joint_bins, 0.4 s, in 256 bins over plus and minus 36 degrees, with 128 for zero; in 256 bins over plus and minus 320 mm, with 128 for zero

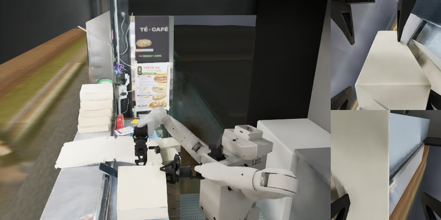R joints 33 -127 -58 105 -37 17 38, 560 -61 173, 39 77 -50, 22 45 87, 89. L joints -31 132 57 -139 81 32 -41, 482 11 134, 89 -45 1, -19 -41 -89, 83. Torso joints -590. Base. Head -52 9. Camera 1192 1174 980, -50 -79 -34, -85 53 0

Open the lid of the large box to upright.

128 128 128 128 128 128 128 255 127 128 128 128 127 127 132 211 128 128 128 128 128 128
